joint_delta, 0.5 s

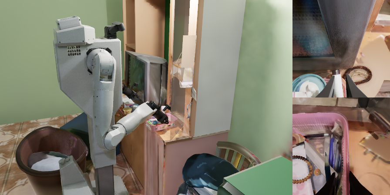R joints 9 -18 26 116 -45 -48 -40, 474 -75 59, 66 14 -74, 11 -99 -9, 18. L joints -36 45 -10 -138 51 26 -43, 369 256 151, 81 2 -58, 1 -100 -1, 15. Camera -298 -1634 888, 34 87 -34, 93 -36 0

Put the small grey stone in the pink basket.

R402399607518457493579508 L500500500500500500500501
